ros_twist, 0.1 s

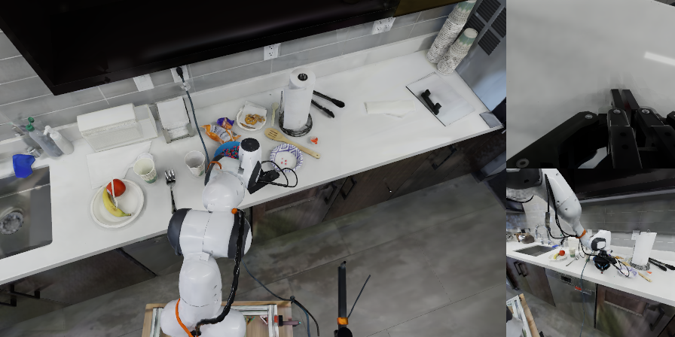R 579 -144 13, 1 0 -100, -53 85 -1, 6. Camera -52 -147 1360, 47 -1 -88, -1 -100 0

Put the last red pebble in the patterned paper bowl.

twist: {linear: {x: 0.011, y: -0.031, z: 0.101}, angular: {x: 0.00, y: 0.00, z: 0.00}}
gripper: {position: 0.000}
